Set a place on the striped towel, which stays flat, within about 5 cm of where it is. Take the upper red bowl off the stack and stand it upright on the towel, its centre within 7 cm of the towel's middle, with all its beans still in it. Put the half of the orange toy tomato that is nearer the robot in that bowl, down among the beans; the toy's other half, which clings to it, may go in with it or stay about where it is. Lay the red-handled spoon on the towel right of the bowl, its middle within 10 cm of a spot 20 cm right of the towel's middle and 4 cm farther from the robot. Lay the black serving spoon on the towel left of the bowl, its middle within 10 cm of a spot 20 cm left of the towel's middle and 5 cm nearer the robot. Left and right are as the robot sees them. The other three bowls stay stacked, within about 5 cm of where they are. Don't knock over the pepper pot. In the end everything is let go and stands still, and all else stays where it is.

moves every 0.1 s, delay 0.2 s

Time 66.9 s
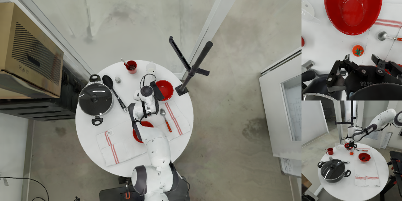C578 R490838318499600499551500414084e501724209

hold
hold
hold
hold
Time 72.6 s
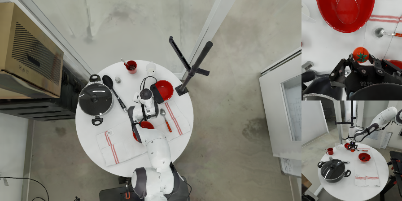C578 R489838314500600500546500411059e502720208

R499502501
hold
hold
hold
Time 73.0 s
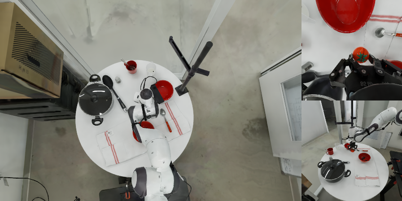C578 R489839314499600500546500411059e502720208

hold
hold
hold
hold
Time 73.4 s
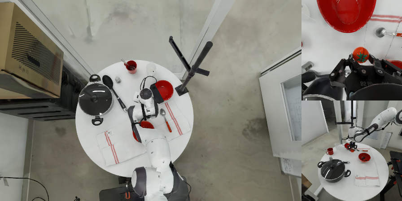C578 R489839314499600500546500411059e502721208

hold
R499495485
R497491471
R498491471
R497485462
R497481455
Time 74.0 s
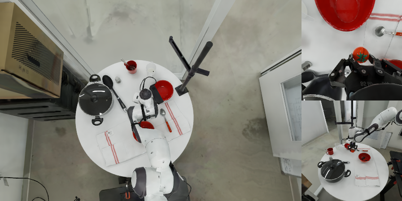C578 R488839312500600498547499412059e502719207

R496479446
R497481452
R497483447
R497486445
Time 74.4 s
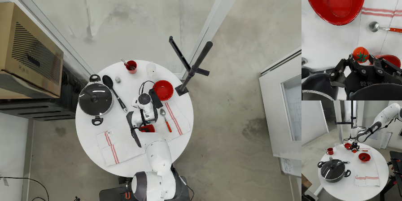C578 R487837303500600498547498412059e503711204

R496488440
R496489448
R497490447
R497491445503501500490
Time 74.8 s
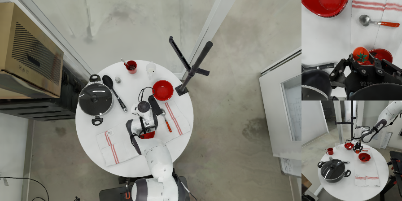C578 R486835291500600497547498412059e504701199

R497493441503501500490
R498493451503500500490
R498501455503500499490
R499509459504500499490
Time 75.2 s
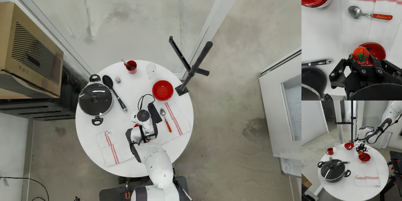C578 R485835279499600497546498411059e504695194

R499509468504500499490
R501515476504500499490
R501516485504500499490
R501517491504500499490
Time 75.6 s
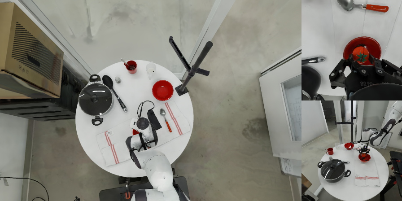C578 R484839270499600497546498411059e504692192

R498516494503499500490
R496516496503499500490
R496515497503499500490
R497514499504499500490
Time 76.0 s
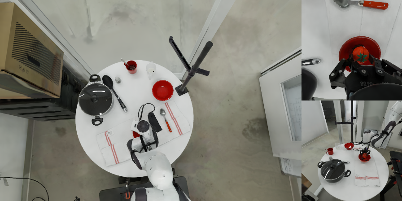C578 R486843267500600497546497411059e504693193

R497513501504500500490
R497512502504500500490
R497512502503500500490
R497511502503499500490
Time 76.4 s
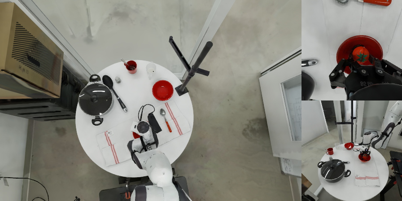C578 R485846266500600497546497411059e504695194

R497508502503499500490
R497506503504499500490
R497504503504499500516
R497502502504500500516
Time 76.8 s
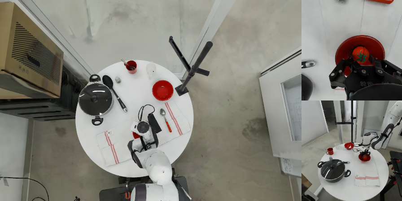C578 R485849266500600496546497411059e504696195

R497502502504500501516
R497502502503500501510
R498502499
R498502498
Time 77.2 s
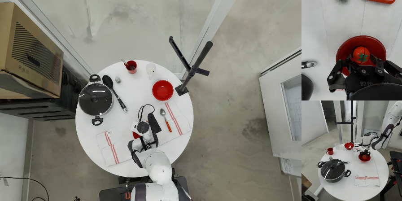C578 R485849267500600498546498411075e504697196

R499501497
R500499497
R501499497
R501498498
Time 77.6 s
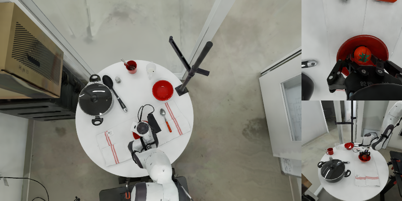C578 R485850267500600500546500411075e504697196

R501498499
R501498499
R500497499
R500497499
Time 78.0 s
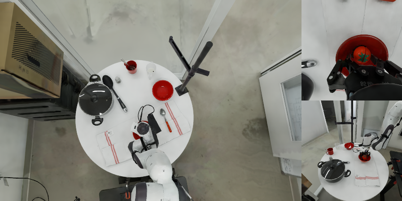C578 R485850267500600499546500411075e504697196

R499497499
R499497500
R499497500
R500498500
R500498499
hold
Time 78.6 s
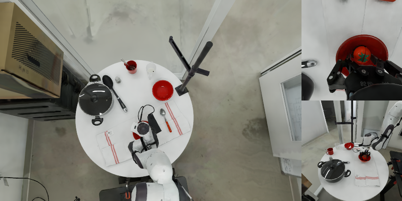C578 R485850267499600500546500411075e504697196

hold
hold
hold
hold
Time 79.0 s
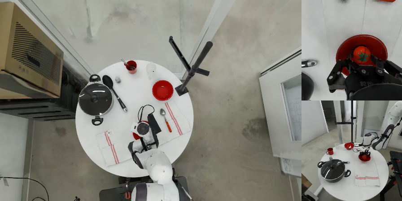C578 R485850266499600500546500411075e504697195

R501486500
R501472500
R497459505500503500500
R494450507498506499500
R487459513497513500500
R481471517496519501500
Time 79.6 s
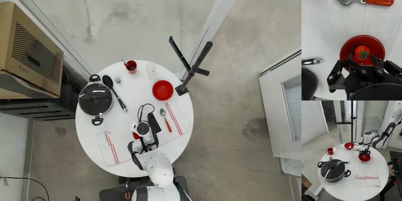C578 R484845268499600501545502411075e505694193

R477485523496524502493
R474495529495527502493
R471500534495528503492
R470504538495529503500
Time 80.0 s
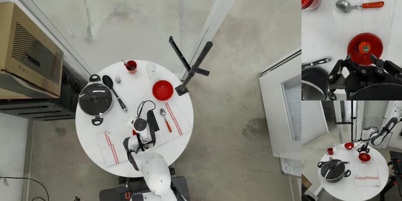C578 R480833273498600501529501404071e502689190

R470507540495529503495
R471510540495529503500
R471511540495529503495
R471511541495529503500
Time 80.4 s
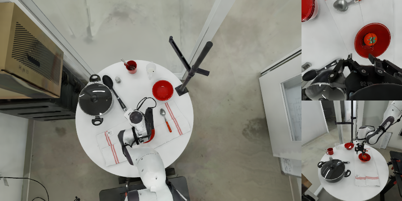C578 R472830282496600500503500400064e498691193

R471512541495529503495
R471512541495529503500
R470514541495528503495
R470516541495528503500
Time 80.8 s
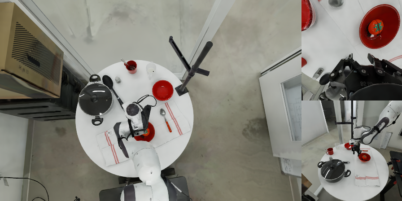C578 R465829292492600499476498403059e494697198

R469518541495528503500
R469519540495529503500
R469521540495528503495
R471521538495526503495
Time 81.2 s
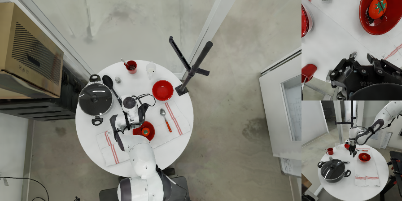C578 R458830300490599500454495411055e490703202

R477520531495520502500
R479519527496518501500
R482518523496516501500
R482516520496514501500
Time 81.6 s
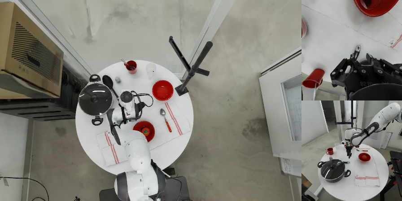C578 R451833310486599500432491427050e485713207

R484515517496512501500
R485514515497510501500
R487513513497509501500
R487513511497508501500
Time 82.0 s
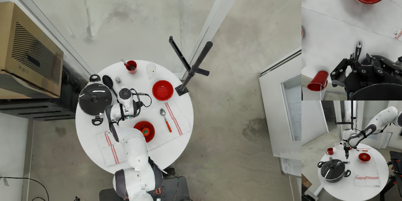C578 R448834315485599501424489436050e482719209

R487513510497508500500
R487513510497508500500
R488513507497506500500
R490512504497504500500
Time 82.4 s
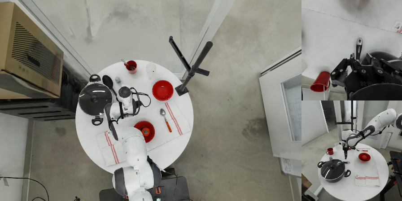C578 R446835318484599502419488442050e481723210

R492511502497502500500
R493510501497502500500
R493510500
R493510500
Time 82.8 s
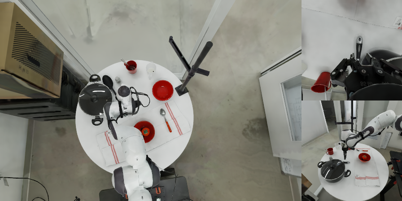C578 R445836320484599502418488445050e480725211

R493508502
R495505504
R498500504
R501498503
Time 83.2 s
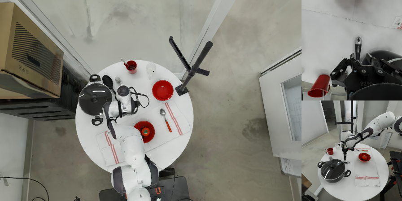C578 R443838319484599499417486446050e478727211

R503497502
R503497500
R502499499
R501500498
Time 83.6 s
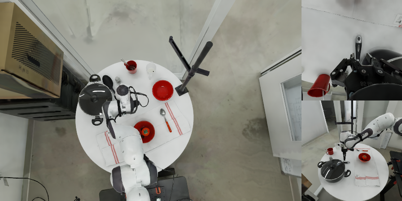C578 R443839320484599500417487446050e477729212

R501500498
R501500498
R500500498
R500500498
R500500498
R499500498
R499500498
R499499498
R499499498
R499499499
R499498499
R500498500
R500498500
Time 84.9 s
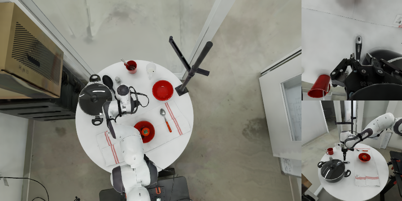C578 R443839320484599499417486447050e477729212

R501498500
hold
R499511500
R496523500
R494534501
R493541503
R491544507
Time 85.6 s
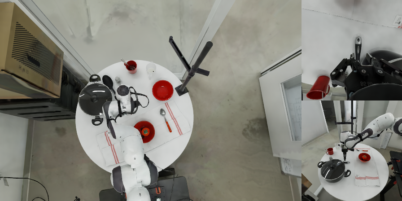C578 R443840319484599498417486447050e477730212

R491542511504500500500
R493531514504500499500
R495521515504500499500
R497512515504499499500
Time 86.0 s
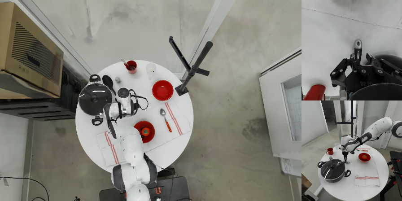C578 R442849316484599496417484447050e477735212

R498507515504499499500
R499506513504499499460
R499507512503499499460
R499507511503500499460
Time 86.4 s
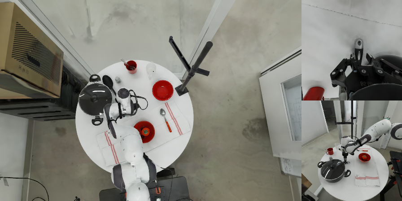C578 R441853317483599497417484447050e476738213

R500503511503500498463
R501500510503500498471
R503500508502500499471
R503500506502500499471
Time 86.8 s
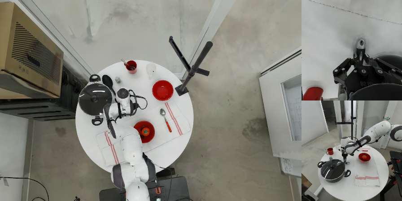C578 R440854318483599498417485446030e475741213

R504500504
R504500503
R504500503
R504500503
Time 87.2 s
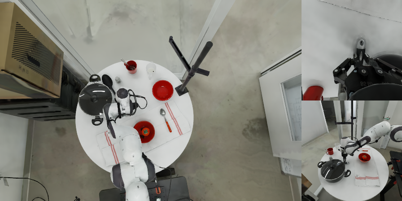C578 R440854319484599499417486446030e475742213

R505490505502501500490
R506480507503501501490
R508468508503502502490
R508457507503502502490
R508448504502501503490
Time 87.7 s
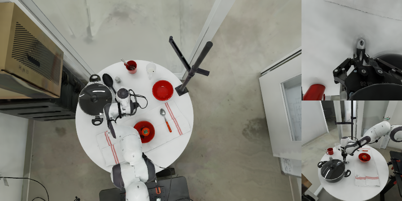C578 R441854321484599501417487446030e475742213

R506443500502501503490
R503437495500501503490
R500434490499500503490
R498439486498500503490
